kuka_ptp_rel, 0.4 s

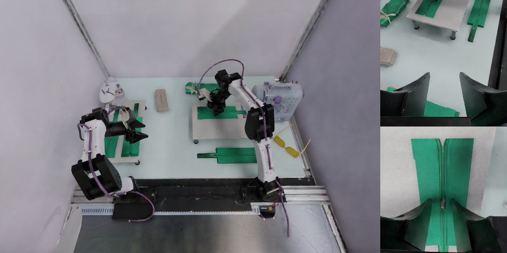R joints 19 133 125 -72 -27 -68, 432 -97 97, -2 47 -88, 100 1 -2, 36. L joints 20 77 63 -78 69 91, 246 245 211, 33 -88 -34, -94 -35 1, 54. Camera -183 19 958, 51 2 -86, 0 -100 -2

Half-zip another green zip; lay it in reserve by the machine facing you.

R: PTP_REL {A1 0.15, A2 0.28, A3 5.46, A4 -4.56, A5 0.36, A6 0.13}
R: GRIP(36.2)
L: GRIP(53.9)
